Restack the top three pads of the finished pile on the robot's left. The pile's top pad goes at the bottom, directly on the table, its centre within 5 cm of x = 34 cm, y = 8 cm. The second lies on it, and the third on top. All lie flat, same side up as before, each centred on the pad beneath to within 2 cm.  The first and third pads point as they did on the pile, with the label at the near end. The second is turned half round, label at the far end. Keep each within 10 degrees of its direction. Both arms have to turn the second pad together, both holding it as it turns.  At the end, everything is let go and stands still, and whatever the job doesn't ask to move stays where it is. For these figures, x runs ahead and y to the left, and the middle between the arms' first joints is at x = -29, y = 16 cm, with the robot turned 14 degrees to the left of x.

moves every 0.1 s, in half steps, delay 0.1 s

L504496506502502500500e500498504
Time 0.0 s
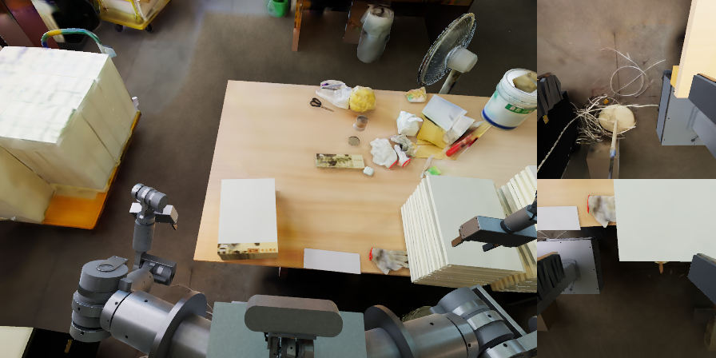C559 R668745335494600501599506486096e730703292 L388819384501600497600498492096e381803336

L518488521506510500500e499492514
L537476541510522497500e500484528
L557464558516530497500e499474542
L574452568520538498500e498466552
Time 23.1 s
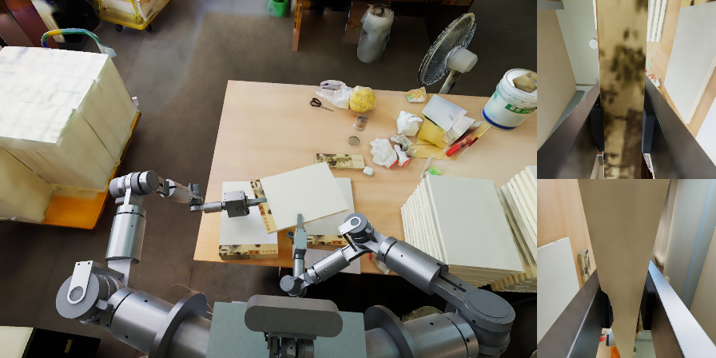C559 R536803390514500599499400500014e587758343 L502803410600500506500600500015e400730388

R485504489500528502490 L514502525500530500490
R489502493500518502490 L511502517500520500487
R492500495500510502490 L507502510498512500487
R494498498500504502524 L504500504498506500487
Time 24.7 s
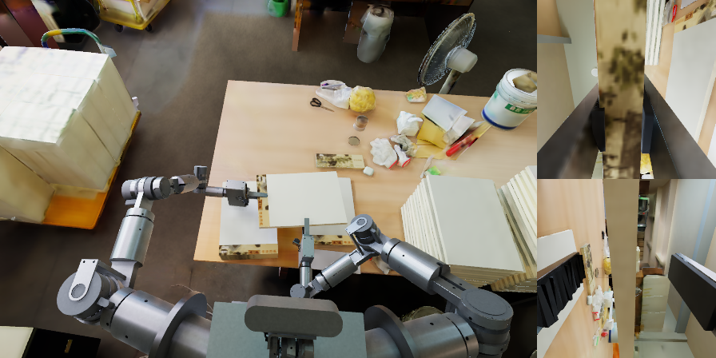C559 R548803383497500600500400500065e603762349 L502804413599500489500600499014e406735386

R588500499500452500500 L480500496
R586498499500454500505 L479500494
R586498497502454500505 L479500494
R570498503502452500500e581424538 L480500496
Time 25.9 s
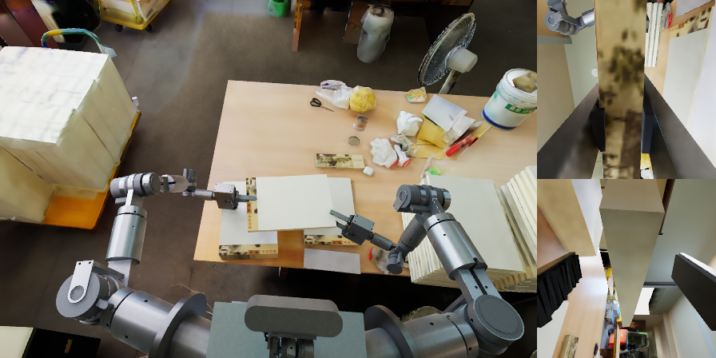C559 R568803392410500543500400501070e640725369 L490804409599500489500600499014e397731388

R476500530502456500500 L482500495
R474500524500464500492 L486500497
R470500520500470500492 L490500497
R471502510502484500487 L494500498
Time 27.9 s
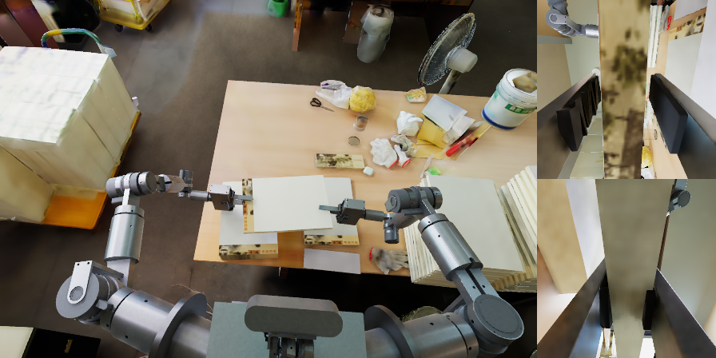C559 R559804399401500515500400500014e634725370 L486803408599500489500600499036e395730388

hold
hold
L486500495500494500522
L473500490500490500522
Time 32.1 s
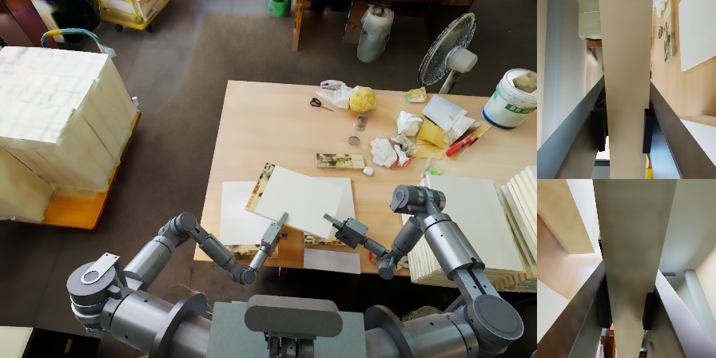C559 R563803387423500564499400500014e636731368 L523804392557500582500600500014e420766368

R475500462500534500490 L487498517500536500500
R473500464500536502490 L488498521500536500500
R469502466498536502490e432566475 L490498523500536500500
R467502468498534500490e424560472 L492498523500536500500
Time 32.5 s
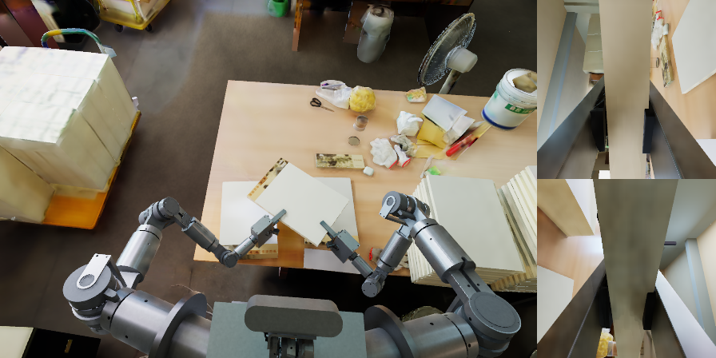C559 R558804380444500583500400500014e626744364 L522804396577500563500600500014e406755378

R463500469500534500490 L492498523500536500500
R464498475500536502490 L496496524500536500500
R464500477500536502490 L498498524500536500500
R462500481500534500490 L500498526500536500500
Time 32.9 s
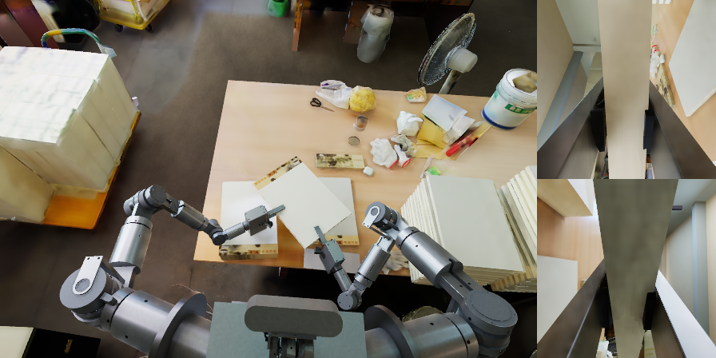C559 R552803375469500595500400499014e611756357 L521804401592500540500600500014e400744384

R461500485498534500490 L502498526500536500500
R461500489498536500490 L504498526500536500500
R461500491500536500490 L506498526500536502500
R461500495500536502490 L510500523500538502500
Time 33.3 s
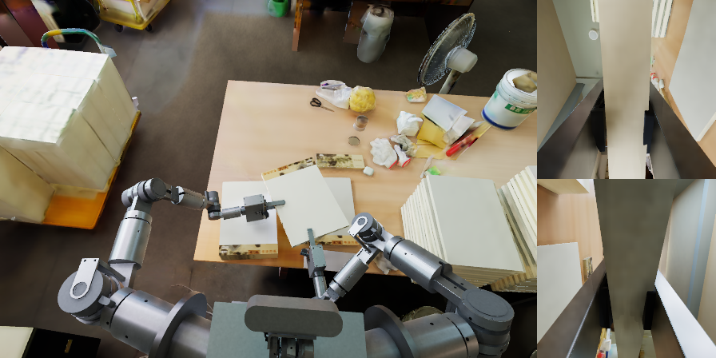C559 R545803373496500600500400500014e597764346 L522803407599500513500600500014e404738385

R462500499500536500490 L512500523500538500500
R468500501500532500490 L514502519500532500490
R472500502498528500490e456522449 L513504517500528500490
R480500502498518500490e477522462 L509504509498520502490
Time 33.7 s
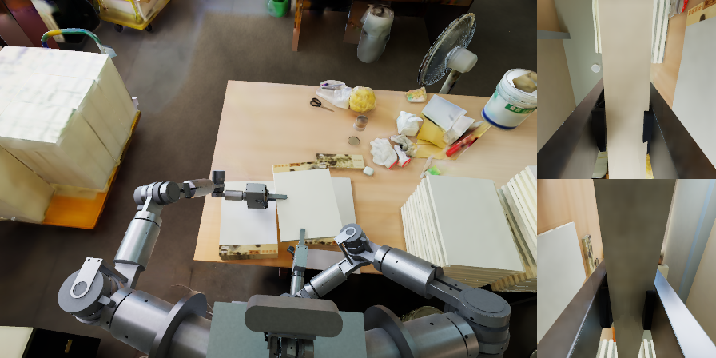C559 R538803374521500598499400500014e585767336 L525803412599499488501600500014e415741382

R488502501500510502490 L506506504498512502490
R492500501
L498504496
L498502496
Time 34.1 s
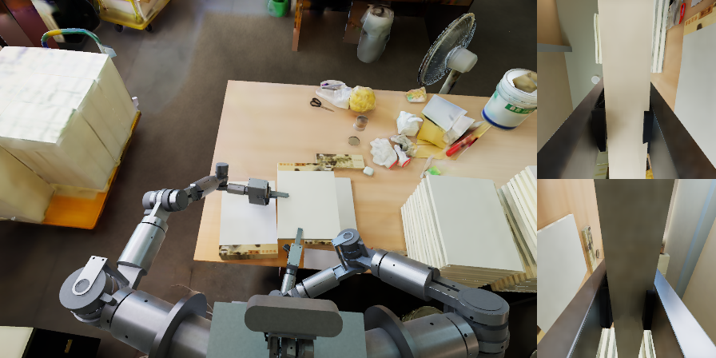C559 R537803374525500597500400500014e582770332 L526803413599500483500600500014e420746380

hold
L498502498
L498502498
L498502498
L498504498
L498504496
L498502496
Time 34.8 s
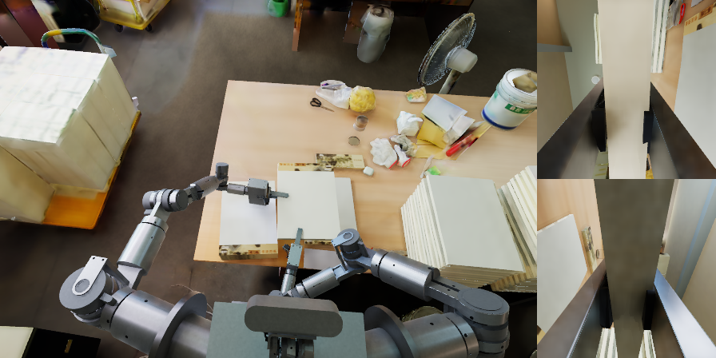C559 R537804374525500597500400500014e582770332 L526803413599500483500600500014e420746380

L498502498
L498502498
L498502496
L498502496498500500523
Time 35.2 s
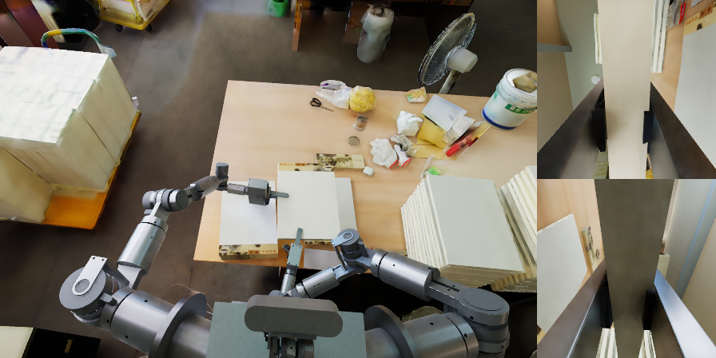C559 R537804374525500597500400500014e582770332 L526803413599500483500600500014e420746380

L498502498500500500523
L496502498500500500509
L496502498
hold
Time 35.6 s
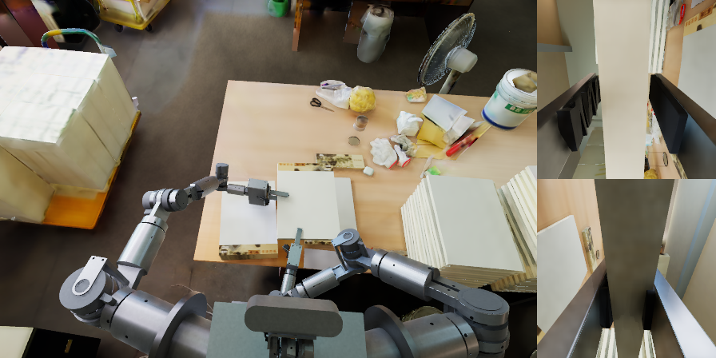C559 R536803374525500597500400500014e582770332 L526803413599500483500600500036e420746380

hold
L472502506500500500520
L445500510500500500520
R510506505498500500490 L440498523500488500523
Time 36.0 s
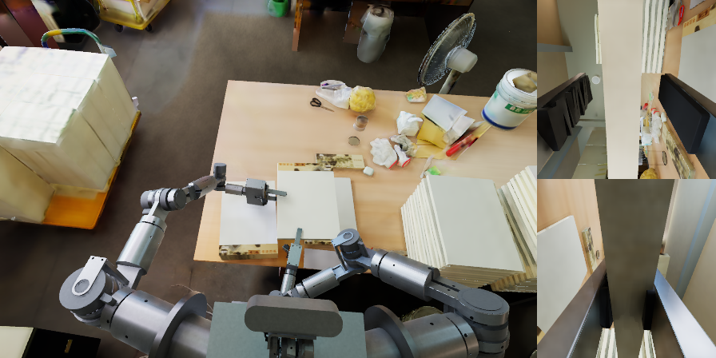C559 R536803374525500597500400500014e583770332 L520804413598500483500600500056e415744381

R519510509e527520506 L445496534500476498517
R537522515496502500490e545526513 L449492544502466496509
R556534522492502499490 L454492550502458496505
R562536527492500499490 L456490556502448496507
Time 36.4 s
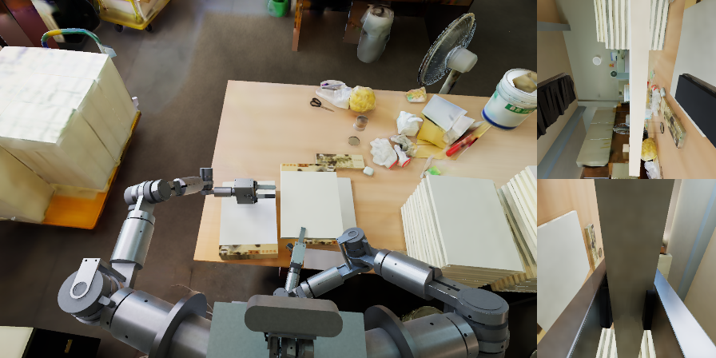C559 R544808377525503597500400503014e590773335 L509803422600498508502600501077e401739385

R564536527492500501490 L459490561502442496505
R562536525492502501490 L461490561500442494506
R560536525492502501490 L461492561500442494505
R552538522492500501490 L460496557500442494506
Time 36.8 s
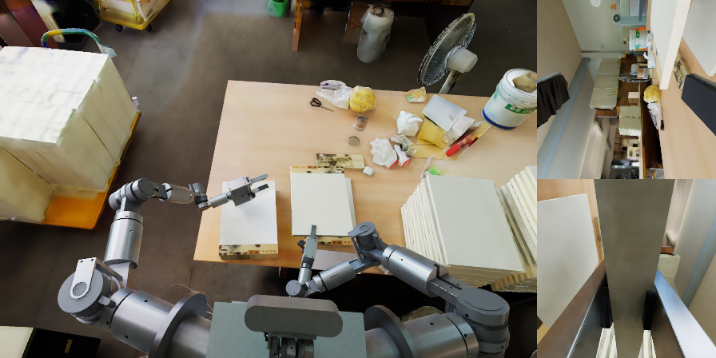C559 R556815383526509596501400510014e602775340 L501800437586494550504600505086e389741385

R548538520492500499490 L460496555500440496505
R541538517492502499490 L463500541496442498506e519538486
R535538515492502501490 L468502529492444497505e537534487
R531538512492500501490 L473504512488444499500
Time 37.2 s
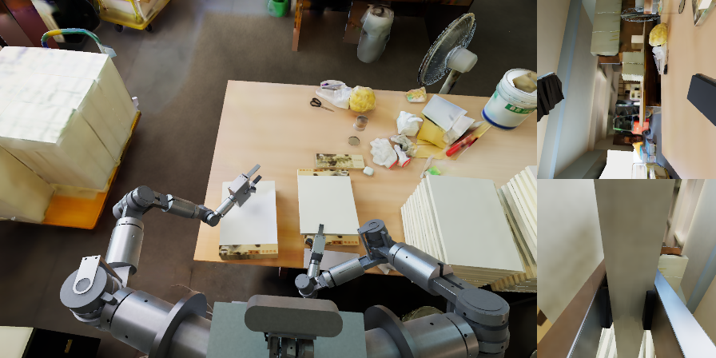C559 R565824386526515595501401516014e610777342 L492799447555493583505600505095e391749382

R527536510494500500490 L476508498482446501500
R519534507496502500490 L479508486478448502500
R514530505 L482508475476448500500
R508528501 L484510471474448500500
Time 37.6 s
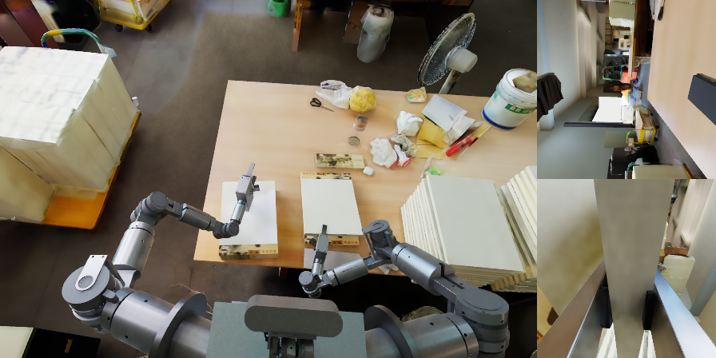C559 R569831388526518595501402519014e614779342 L486800446516508598505600491095e404755379

R504526500498500500490 L484510471472448502500
R500518500 L484510469472448502500
R502510500 L483508467472450500500
R502504500 L475512458468462501500
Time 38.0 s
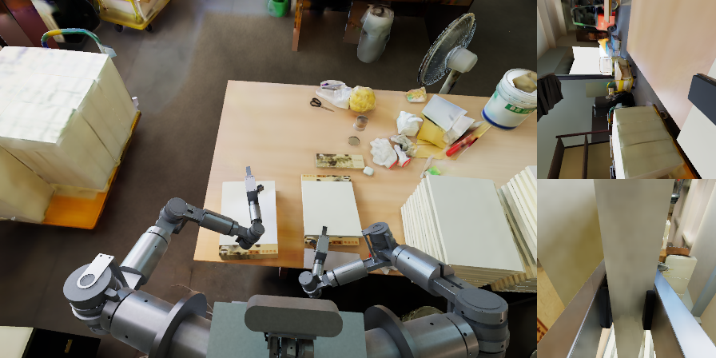C559 R569835388526519595501402520014e615781341 L481802440476528593510596473095e419757374

L466516450464472501500
L453520441456482501500
L447522432452492500500
L438526425448504496500
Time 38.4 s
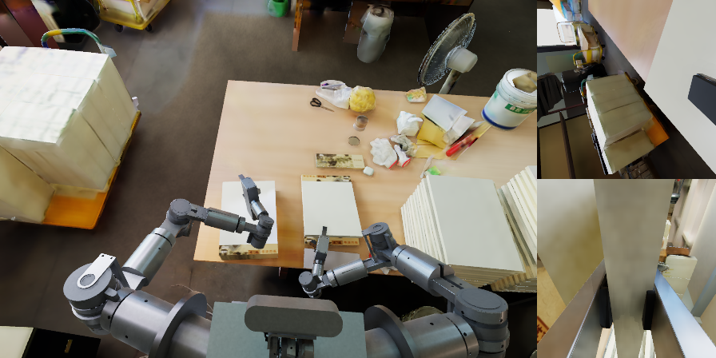C559 R570835388526519595501402520014e615781341 L471807426464555575515583446095e418756374

L431530417443510494500
L427530413441512495500
L427530413441512495500
L425528416441512495500
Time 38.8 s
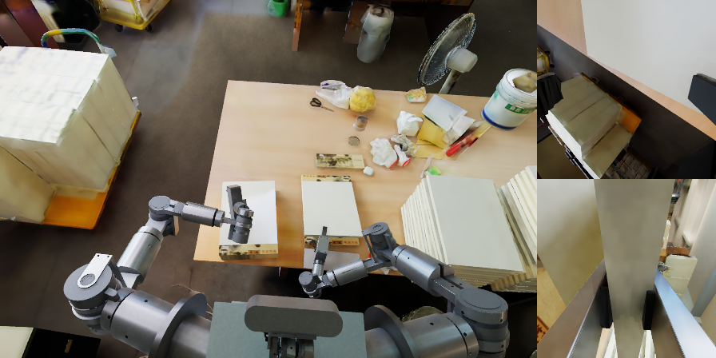C559 R570835388526519595501402520014e615781341 L456814408472584546511551415095e399758377

L425528414443512494500
L429526417445510494500
L432526421446510496500
L451518444462508497500
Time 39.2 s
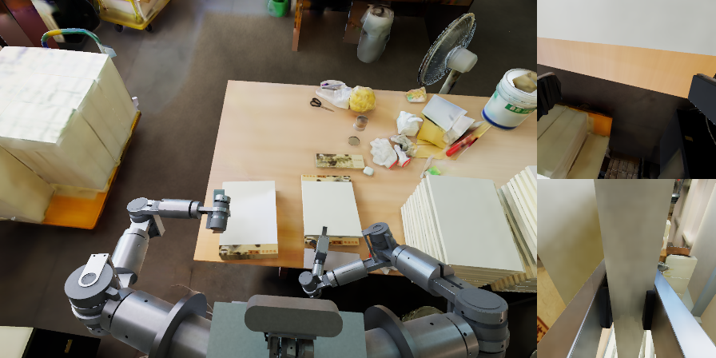C559 R570835388526519595501402520014e615781341 L441820389478597509504510401095e382760376

L469512464478504498500
L485506483490502499500
L496500496
hold
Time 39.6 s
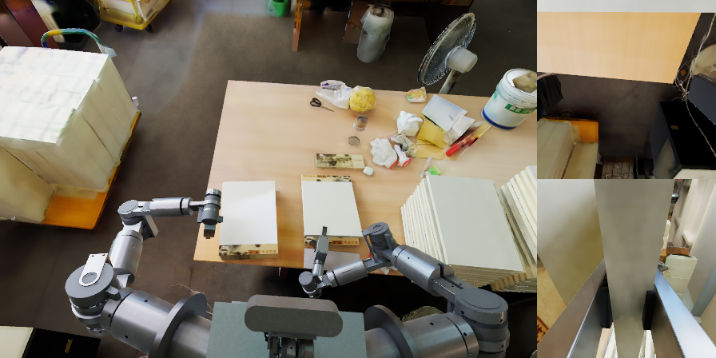C559 R570835388526519595501402520014e615781341 L437821385479598500502500400095e376762375

hold
R500500500500500500530 L501516492
R500500500500500500530 L505534482
R500508500488500501522 L506542473
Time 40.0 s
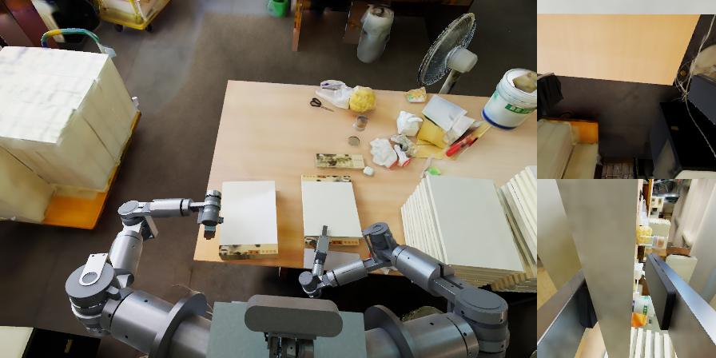C559 R570835388526519595501402520044e615780341 L438824383479598500502500400095e376763374

R498514500478500500507 L508544469
R500516500472500500510 L514536471
R500518498468500501508 L520526472
R502516494470500500506 L528512476e529524488
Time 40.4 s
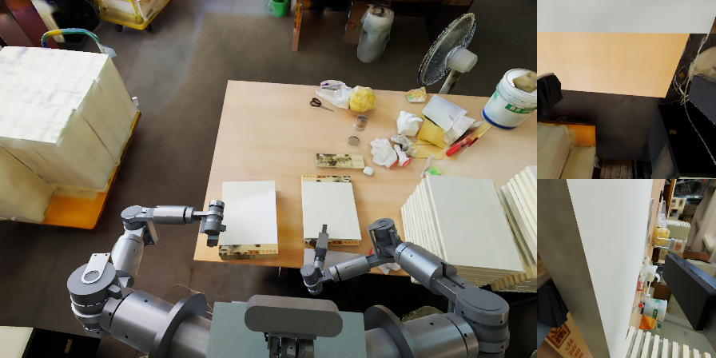C559 R569839388526539589501408540058e618778344 L441832377479598500502500400095e379768372

R501514490472500502500 L534504477500498500500e537522491
R500508478478500502500 L544502476500492500500
R500504470486500501500 L549500480500486500500
R499502460 L551500480498484500500
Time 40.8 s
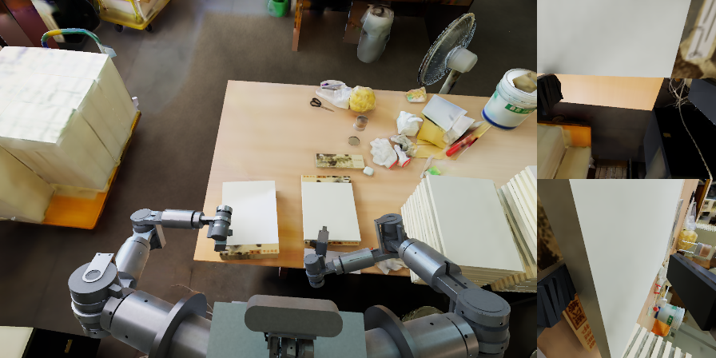C559 R569841383525553581502416554062e621776346 L449832373479598499508500400095e387771370

R498498454e484502495 L551500480500482500500
R497470460518496501500e473500494 L555500484500482500500
R496444470536492499500 L555500486500482500500
R496454476536484501506 L555498488500480500500
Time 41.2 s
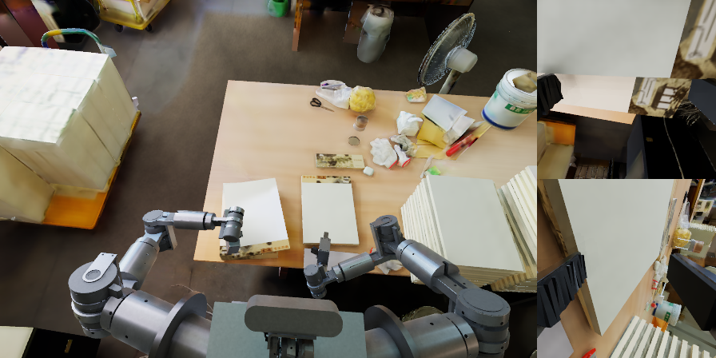C559 R570834375524541588501409542062e619776345 L461832369479598495522500403095e398772370

R497466482530476504506 L555500488500482498500
R501478488526472504510 L555500490500482498500
R503486492522470504509 L556500494500482500500
R496496494518468505511 L556500496500482500500
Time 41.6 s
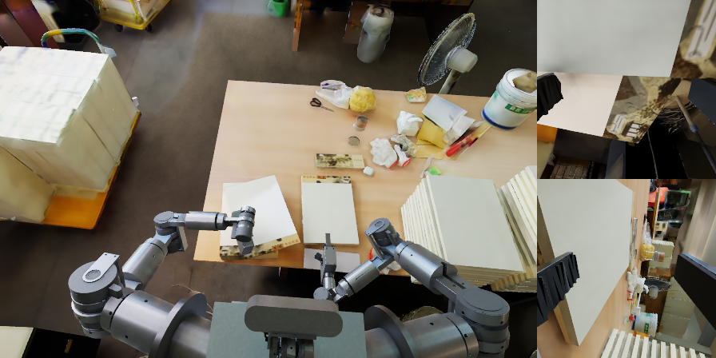C559 R569829372504522597498403522076e620777345 L472832367480598492536500407095e409771368

R488504497514468505508 L556498496500482500500
R472506498512474503500 L544498497500486500500
R458506499510478503500e478494502 L532500499500490500500
R440504499508484503500e459498493 L510490495
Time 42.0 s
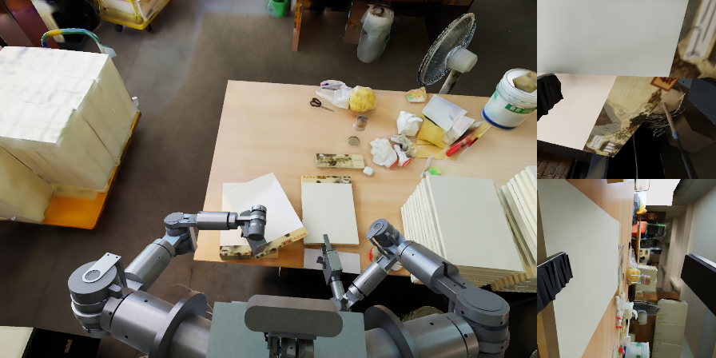C559 R563830372483512598497401512084e620777346 L482832367481598490546500411095e416770367

R426502500508490501500 L489478493
R417504496508492501493 L471466508
R413504497508492501493 L460458525
R418504498506492502493 L453458542
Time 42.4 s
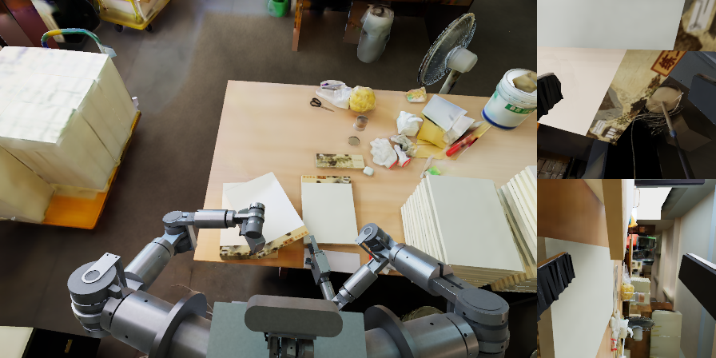C559 R546830372476506597498400506079e611777343 L476826368481598490546500411095e413768369

R422504498506494502495 L450458552
R442502497506496502500 L458468553
R464502497 L468478549
R484502499 L482490525
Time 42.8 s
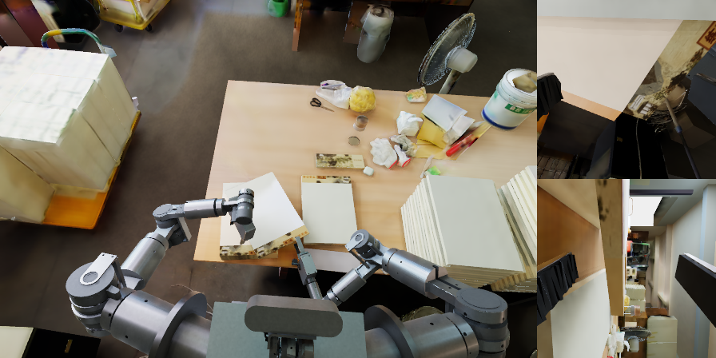C559 R534831372473502596499400502075e603779338 L468819379481598490546500411096e407765373

R496500498 L494498506
hold
hold
hold
R489500511500500500491
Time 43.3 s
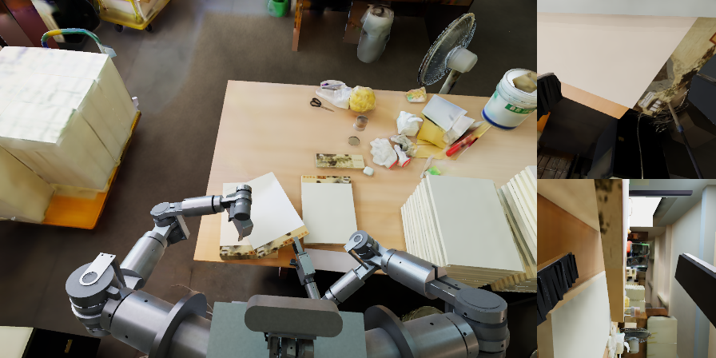C559 R533831372473502596499400502075e602779337 L467819380481598490546500411096e405764374

R480502522500502500491
R474500530500504500487
R471500534500504500489
R476500528500502500491
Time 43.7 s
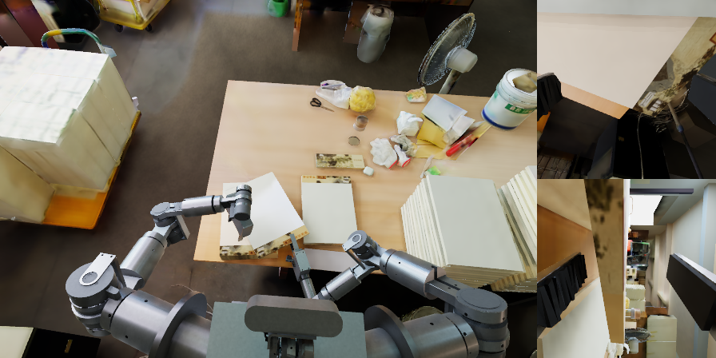C559 R528831378475502597499400502059e600779337 L467819380481598490546500411096e405764374

R481500520500502500494e499506492
R491500511500502500460e506508494
R500502502500500500460
R500500500500500500470
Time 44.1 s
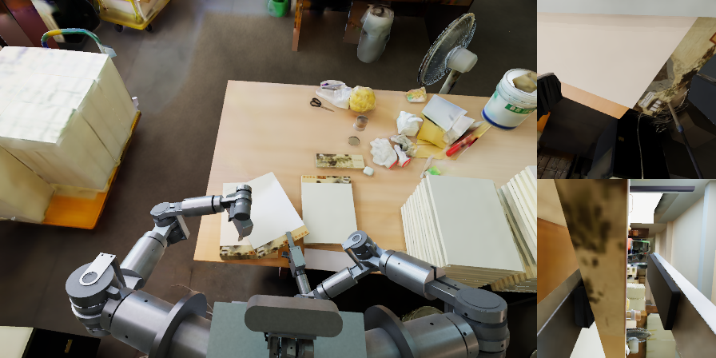C559 R526831380475502597499400502020e599779336 L467819380481598490546500411096e405764374

R500500500500500500481
R500498500500500500488
R500498500500500500488
R500500500500500502488
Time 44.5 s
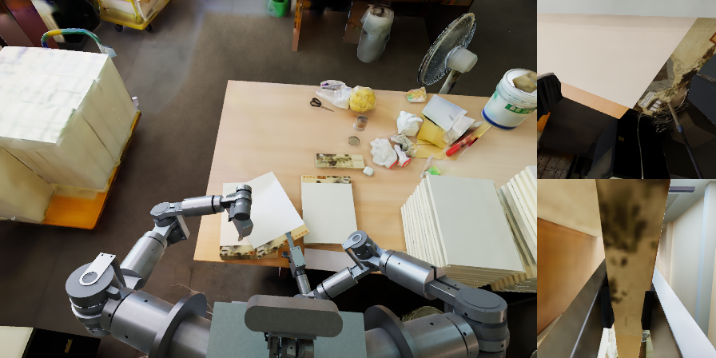C559 R526831380475502597499400502013e600778337 L467819380481598490546500411096e405764374

R504490504
R510480505
R535472509498506498490
R557466510496510498490
R579470510496516498490
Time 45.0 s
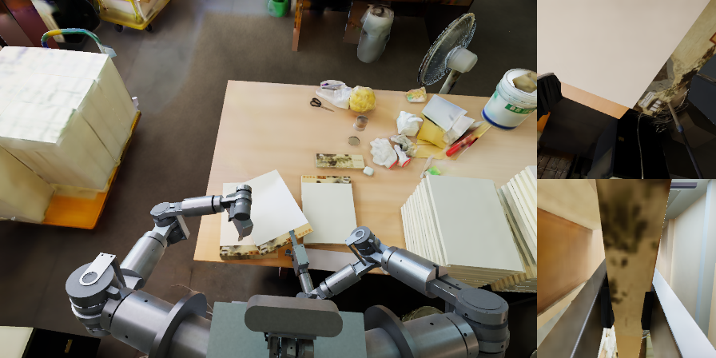C559 R533826382479504598499400504013e603776341 L467819380481598490546500411096e405764374

R597478510496524498490
R609484510496528500490
R615484507496528500490
R613490509496528498490
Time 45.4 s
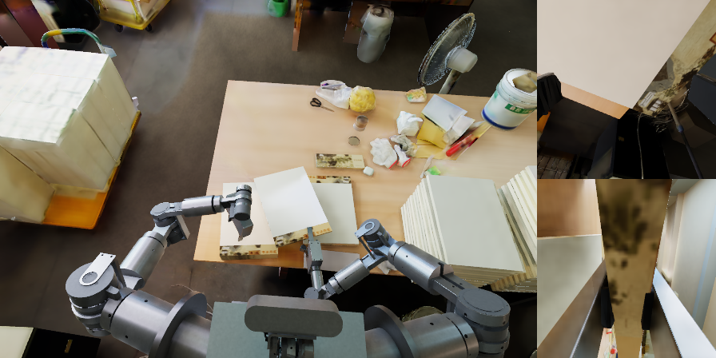C559 R556822383499507600499400507013e612774346 L467819380481598490546500411096e405764374

R609496512496526498490
R603508512492524499490
R598518516490522501490e545490517
R581528516492516501490e539492513
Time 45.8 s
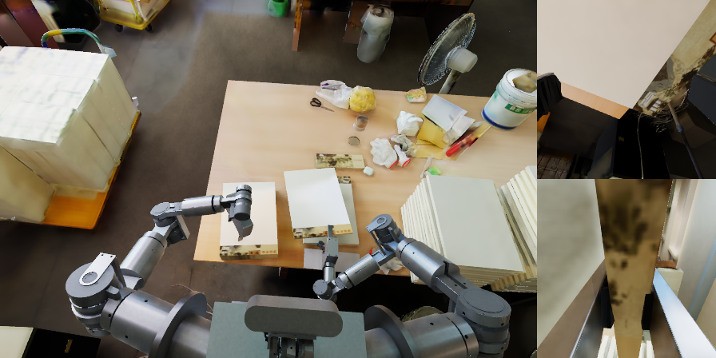C559 R578823386517513598500401513013e622774348 L467819380481598490546500411096e405764374

R565532515492512501490
R545536511494510500490
R529534506498506500490
R512528501
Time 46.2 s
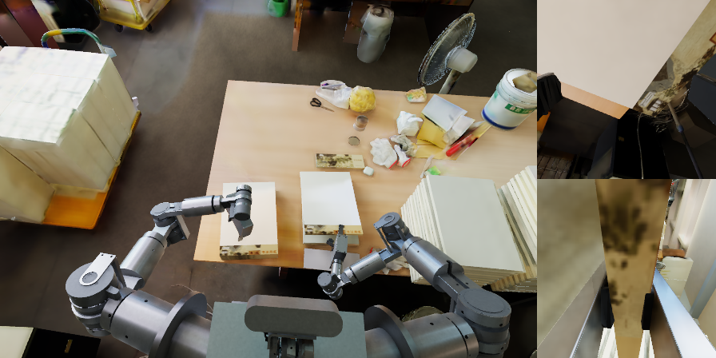C559 R588831388524517596500401517013e628774349 L467819380481598490546500411096e405764374

R502520500
R500510500
hold
hold
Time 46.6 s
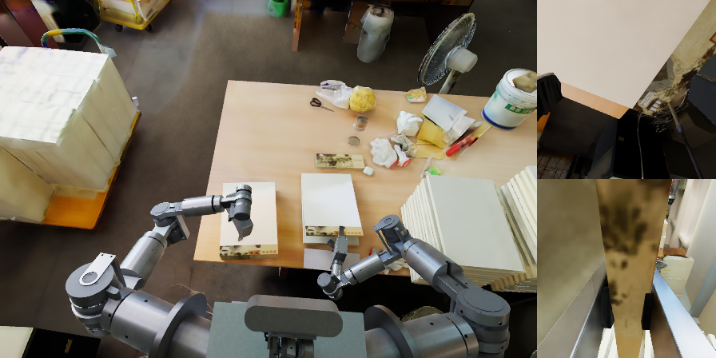C559 R589833388524517596500401517013e628776348 L467819380481598490546500411096e405764374

hold
R500500500500500500531
R500500500500500500531
R500500500500500500515
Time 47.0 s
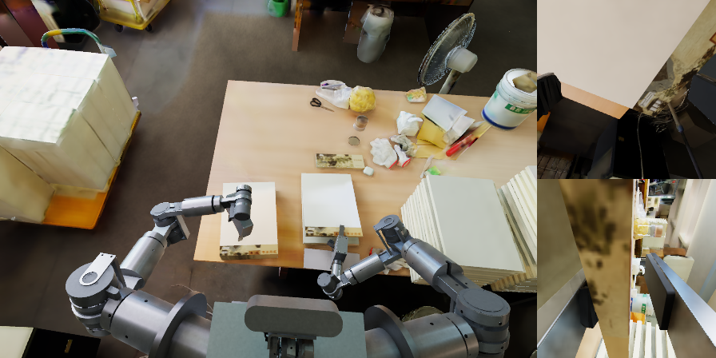C559 R589833388524517596501401517044e628776348 L467819380481598490546500411096e405764374

hold
hold
hold
R500508500488500501508
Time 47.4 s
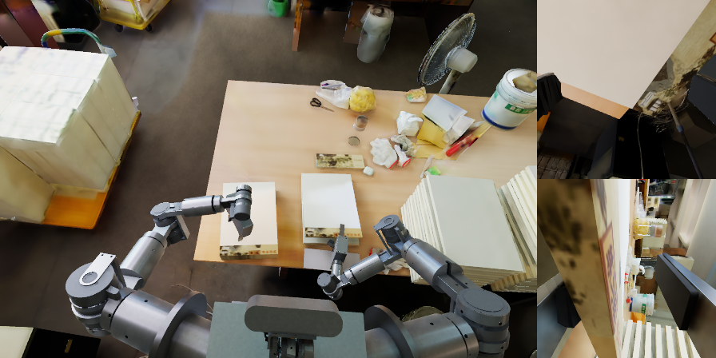C559 R589833388524517596501401517044e629775348 L467819380481598490546500411096e405764374

R500516500476500500507
R502514500468500501509
R502512498466500501507
R502506496468500501506
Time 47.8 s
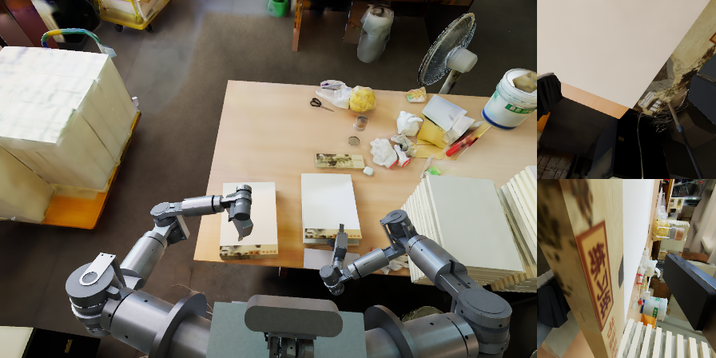C559 R589837388524538589501408539058e633771351 L467819380481598490546500411096e405764374

R499504492468500501500
R500500480478502502500
R499496468488502501500
R499498456
